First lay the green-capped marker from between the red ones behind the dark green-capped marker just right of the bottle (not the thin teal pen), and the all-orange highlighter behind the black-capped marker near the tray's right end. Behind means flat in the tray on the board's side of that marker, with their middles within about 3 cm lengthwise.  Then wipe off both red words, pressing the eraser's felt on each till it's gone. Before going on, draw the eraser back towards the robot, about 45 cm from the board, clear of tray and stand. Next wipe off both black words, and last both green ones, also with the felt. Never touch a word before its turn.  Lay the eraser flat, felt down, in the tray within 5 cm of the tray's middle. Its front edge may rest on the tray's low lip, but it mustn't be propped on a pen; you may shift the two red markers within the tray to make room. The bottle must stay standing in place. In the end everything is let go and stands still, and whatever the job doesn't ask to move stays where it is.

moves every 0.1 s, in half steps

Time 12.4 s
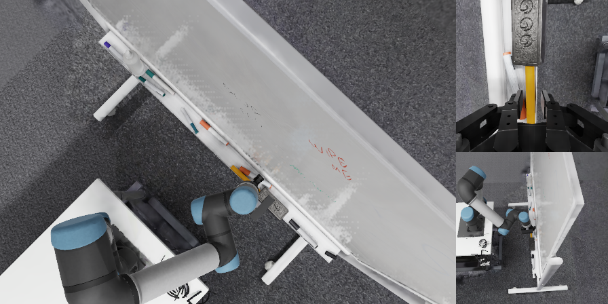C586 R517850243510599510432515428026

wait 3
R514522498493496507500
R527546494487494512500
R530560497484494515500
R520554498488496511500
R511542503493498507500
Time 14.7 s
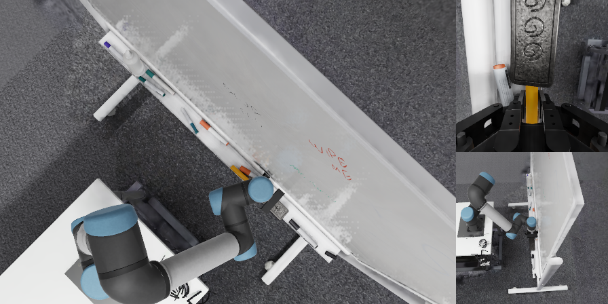C586 R522864243499600500434499425016

R496460496506500494490
R499424487517502483490
R503404483525506477490
R544420450525506477490
R583450424517504483490
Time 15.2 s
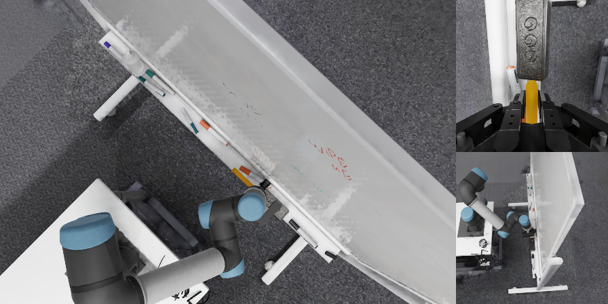C586 R525850237512598513433517428016

R614482400512502489490
R614492400509502492490
R616498398506500492490
R616498398504500493490
R617498397506500494490
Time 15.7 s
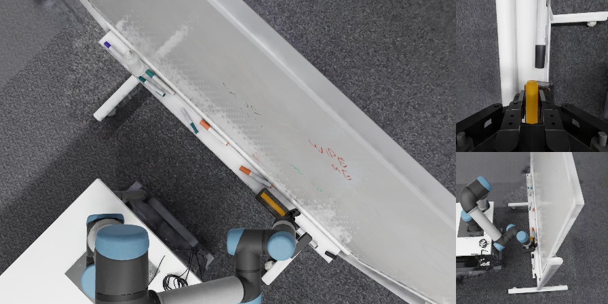C586 R551848215518597519434526430016

R616500398506500494490
R610500404506500494490
R603500408506500494490
R583500427504500496490
R562500444
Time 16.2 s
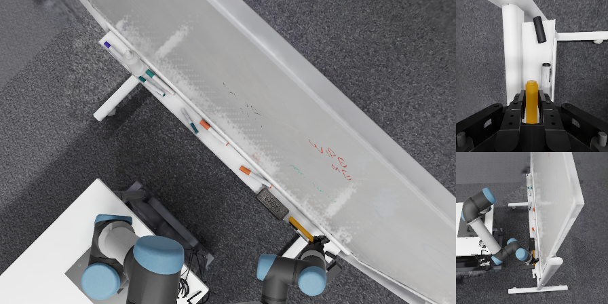C586 R573848195521595522435531431016

R532500473
R515500486
hold
hold
R508522514496500504490
R515546530490500512490
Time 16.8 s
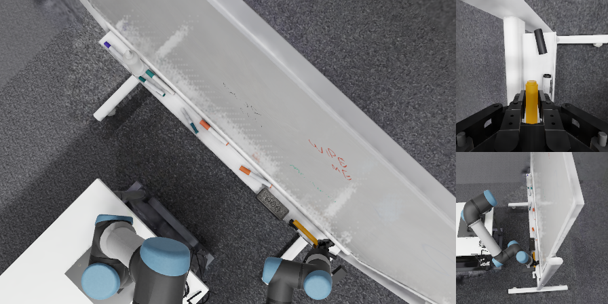C586 R576849193521595522435531431016

R516560534487500515490
R513556526485502514490
R508546514490500510490
R505538509493500507490
R503528503
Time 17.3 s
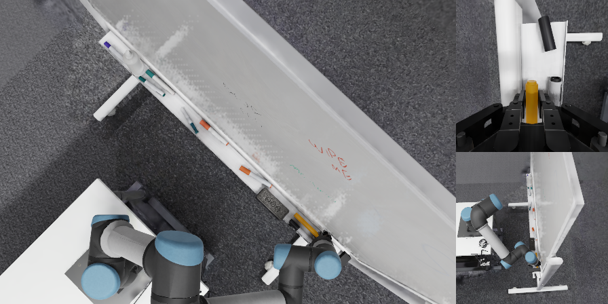C586 R579861198512598513432518429016

R501522504497500503490
R501510504
R500504503
R500500500499500499514
hold
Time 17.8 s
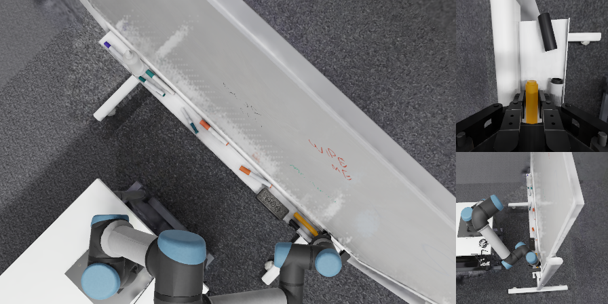C586 R579864198511599512432517429019

hold
R500498503500500500496
R500498500500500500490
R500498500500500500490
hold
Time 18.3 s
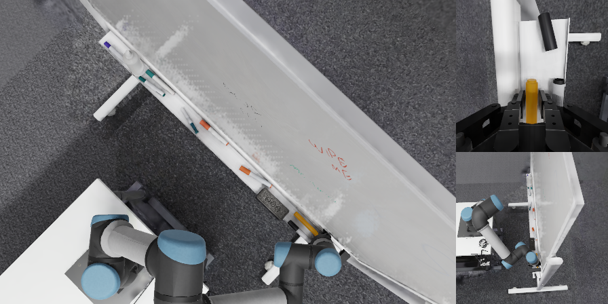C586 R579864199511599512432517429020

R499478499501500499500
R497458497503500494500
R473428495510502488500
R449412493517502483500
R413422525513500488540
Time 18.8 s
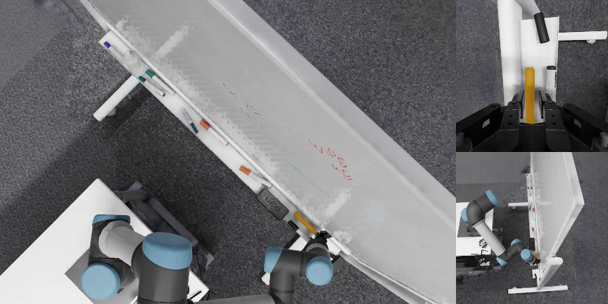C586 R575854198517597517432524430020

R392444555506500494540
R379474587496500501540
R380482594494502506535
R387492596493502507523
R391492592493502507511
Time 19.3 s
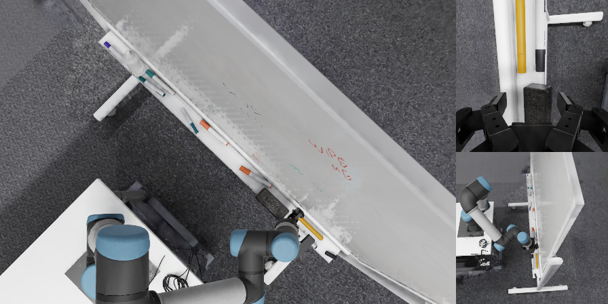C586 R547847217515598516432522431067

R413494571493500504500
R435492556494500503500
R468494527
R487496512
hold
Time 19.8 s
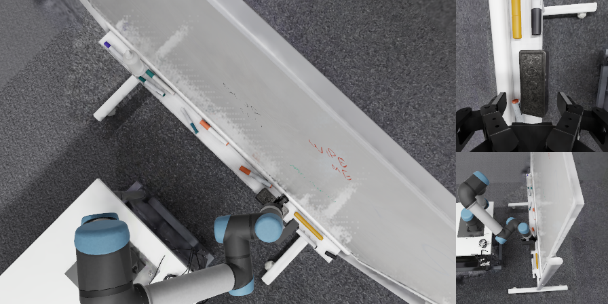C586 R536847226513598513431519430068

hold
R503520500491498508496
R506544503484498515500
R508562506481498518500
R508562506487500515500
R507550504491500511500
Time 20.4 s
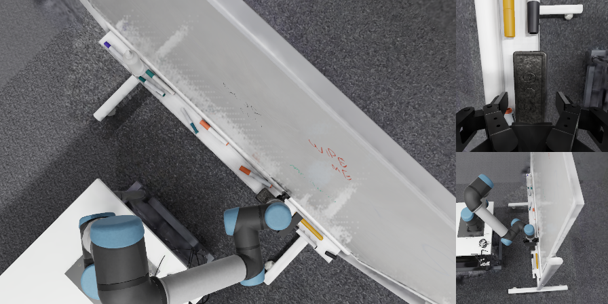C586 R537856227504600504431505428063

R504542504494500508500
R501530504496500504500
R501526501496500504500
R501516501
R501510501
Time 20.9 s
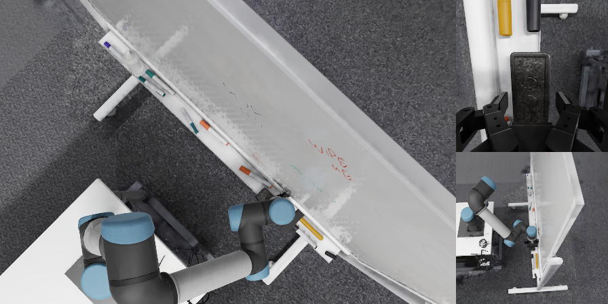C586 R538861227500600500430500428063

R500504503500500500460
R501504501500500500460
R501504501500500500460
R501502501500500500460
R500502500500500500460
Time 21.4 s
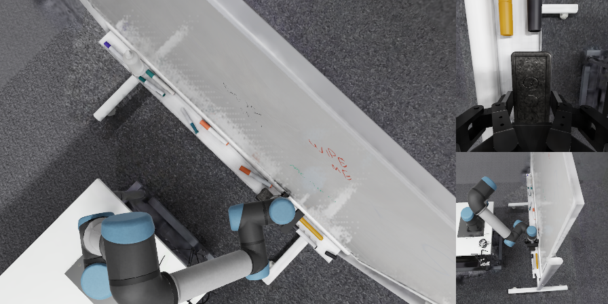C586 R538861227501600500430501428049

R500502500500500500460
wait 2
R496484498503500497490
R493468496506500494490
R485438487515500486490
R481418480522500479490
R467388468532500470490
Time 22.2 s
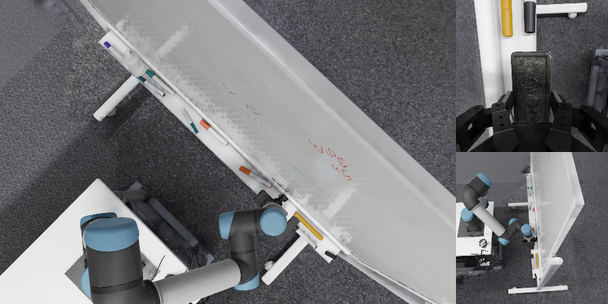C586 R535851225509599510431514429049

R460372464539500463490
R457352463541500459490
R461346473539500460490
R468338486535500464490
R469338496532500467490
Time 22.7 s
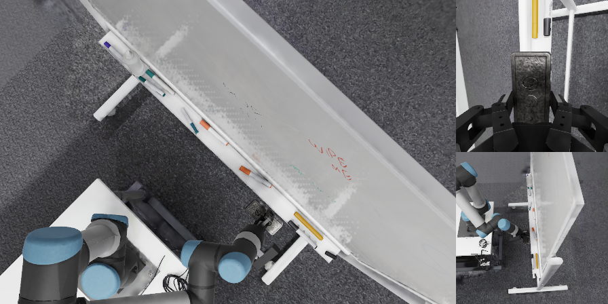C586 R526819219536585538441552439049

R474336505528500471490
R476338509526500472490
R477338514525500474490
R477338514526500472490
R476336512526500472490
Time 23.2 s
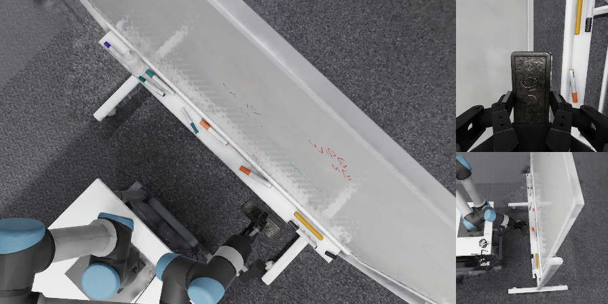C586 R521784222552566554454575452049

R477336511528500474490
R476336512526500472490
R476336512526500472490
R476336512526500472490
R476334512528500474490
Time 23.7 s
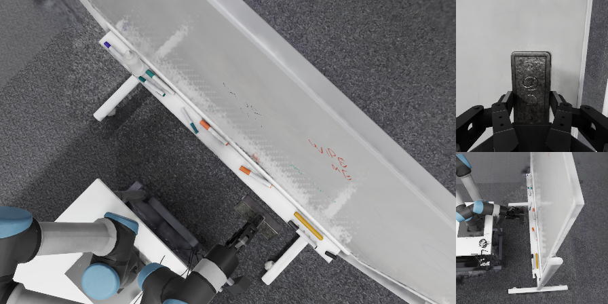C586 R516748225562542566471591470049

R477334514525502474490
R474336513523502475490
R476336515522500477490
R474336516522500477490
R475336518520500478490
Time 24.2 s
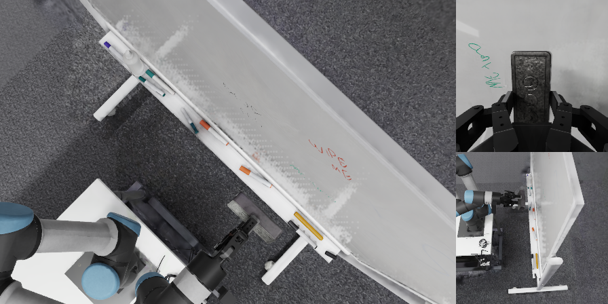C586 R511712228568517571488598487049

R474338516520500481490
R475340518519500482490
R475340521519500482490
R478348521516500482490
R478356518515500483490
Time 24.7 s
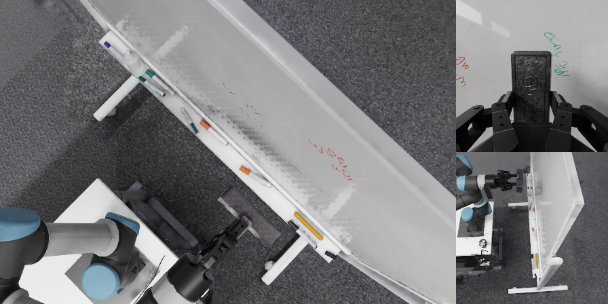C586 R506677233569497572502600502049

R483388514513500488490
R486412511510500490490
R493456507504500496490
R496480504
hold
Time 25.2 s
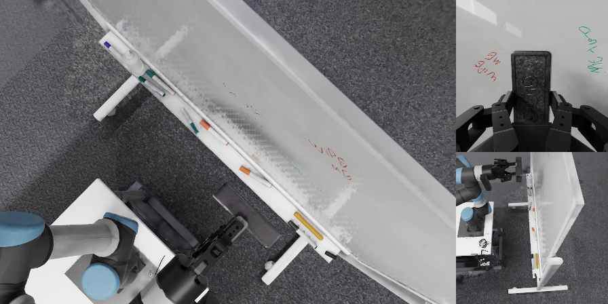C586 R505663234569490572506600507049

R496496501
R496496501
R496498501
R497498500
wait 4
R511474506503500497490
R524450513
R545410524507500493490
R557390528507500493490
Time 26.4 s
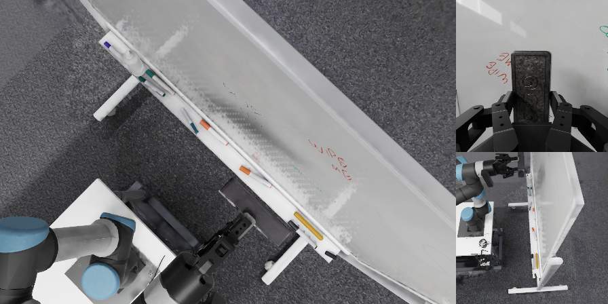C586 R509652237569486571510599509049

R568378534510500490490
R570384536509500492490
R568416543507500496490
R565442548504500499490
R554476545
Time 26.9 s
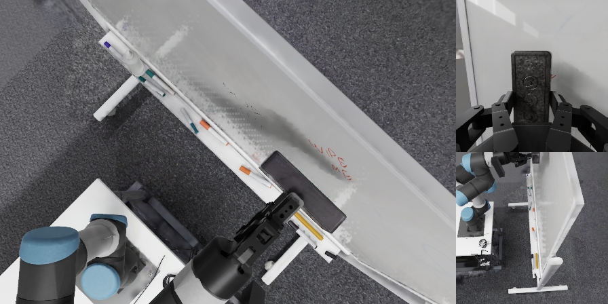C586 R523631246568479570515598515049

R546488539
R530502523
R521502516
R514504509
R512504510
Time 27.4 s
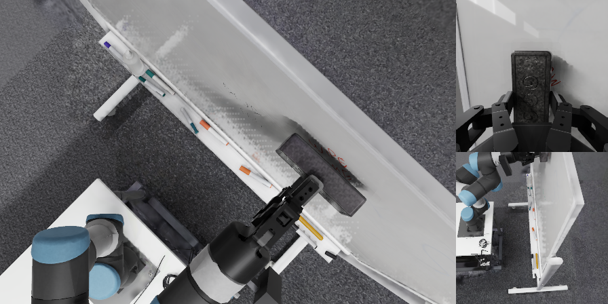C586 R527630251568479570515598515049

R514504509
R514504509
R514504509
R514504509
R511502506
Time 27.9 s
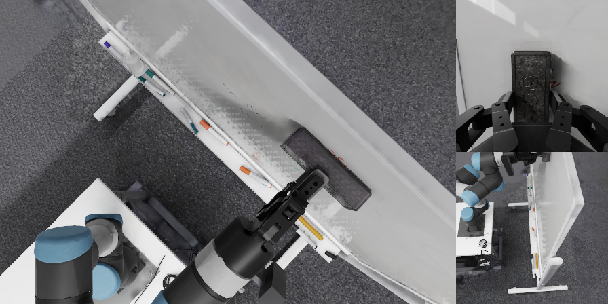C586 R529630253568479570515598515049

R508502503
R507504502497500503490
R507504502496500504490
R506502503494500506490
R503500500494500506490
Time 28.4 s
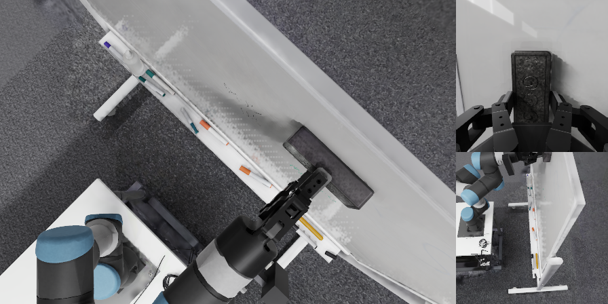C586 R530630253568482571513598513049

R503500500493500507490
R501502499494500506490
hold
hold
hold
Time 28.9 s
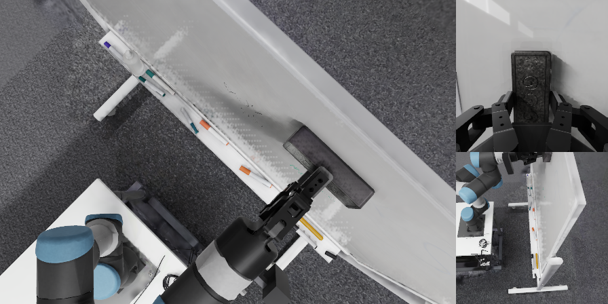C586 R530630253569486571510599510049

hold
R488500487
R475500474
R449508446496504507490
R431518430493508513490
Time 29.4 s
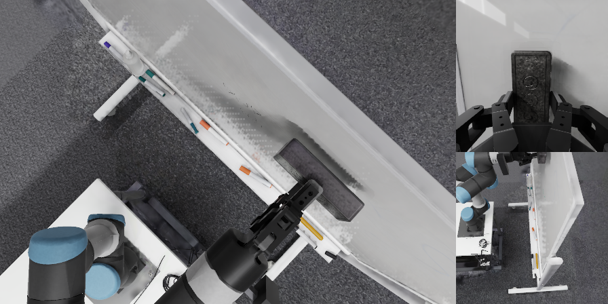C586 R527631249569487571509599509049

R421536423487518524490
R427548429484526532490
R433556432479530539490
R434556433478530538490
R435558432478530538490
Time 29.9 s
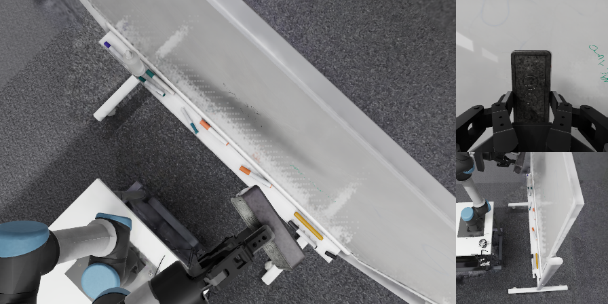C586 R510643231582519555481598495049

R431558430476532539490
R427560426475528540490
R424562426475524540490
R424564426476518542490
R424564426476516542490
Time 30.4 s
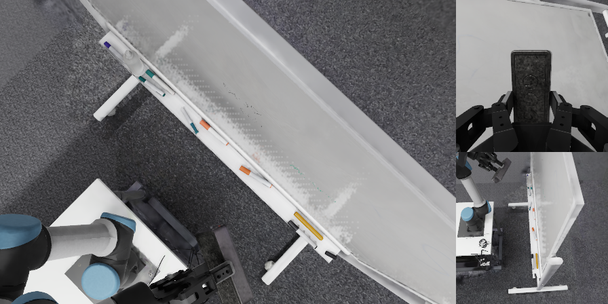C586 R494658215578554532448584485049

R424566426476510542490
R426568424476506542490
R423572422476502545490
R419576417475498546490
R415582413475494549490
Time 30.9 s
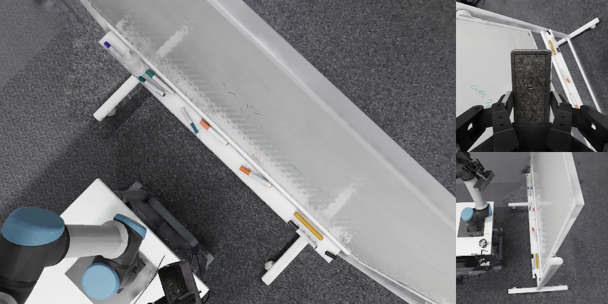C586 R478672199557580518424560474049

R413586411476492550490
R413588409479490553490
R415588410479486553490
R417582413480484552490
R422578420482484548490
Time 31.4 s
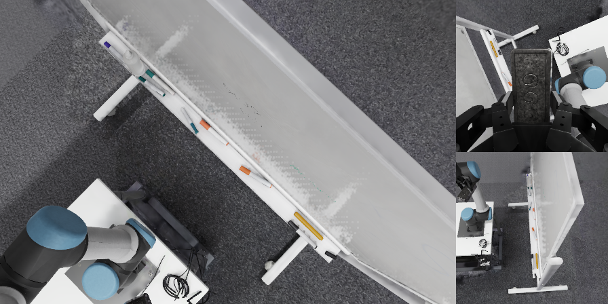C586 R457694177516599505411516458049

R438560437486488538490
R450546453491490528490
R475520477494496514490
R488508490497498506490
hold
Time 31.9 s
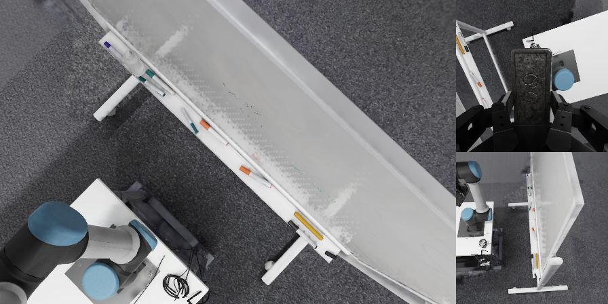C586 R449701170500600500412500453049

hold
hold
hold
R509500527506504489490
R521498554509506478490
R536496596518508461490
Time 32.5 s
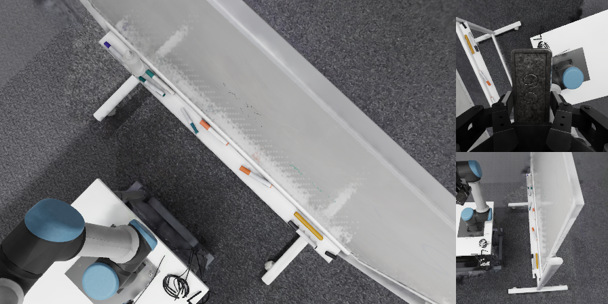C586 R452701176508600504411509455049

R545494617522508454490
R550494637530506447490
R554492642531502446490
R550492637531496446490
R547492631530492450490
